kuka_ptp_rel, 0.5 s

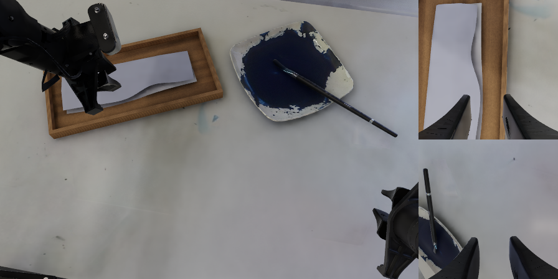R joints -6 55 -30 1 36 103, 233 -286 138, 52 3 -85, -84 21 -50, 25. L joints -8 96 -70 -25 48 73, 387 199 152, 33 -29 -90, -87 -46 -17, 27. Camera 81 -29 644, 40 6 -92, 16 -99 0

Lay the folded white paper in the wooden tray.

R: GRIP(25.9)
L: GRIP(27.8)
